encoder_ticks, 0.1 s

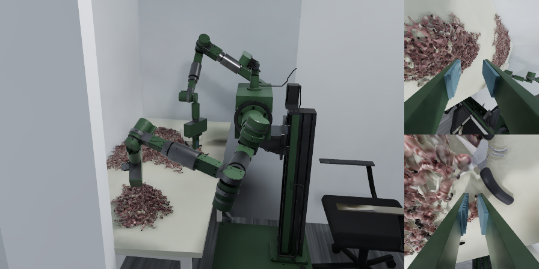R joints 30 85 -41 -110 114 47 113, 310 -189 15, 0 0 -100, -48 -88 0, 14. L joints -19 7 4 -99 -133 79 -33, 425 499 171, 19 -68 -71, 18 -68 71, 34. Camera -1 1768 811, 13 -93 -34, -99 -14 0
2395,3011,1580,794,3340,2588,3329,14,1827,2133,2096,923,539,2949,1675,34

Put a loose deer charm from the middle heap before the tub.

2400,3007,1584,791,3345,2593,3326,0,1827,2133,2096,924,539,2949,1675,34
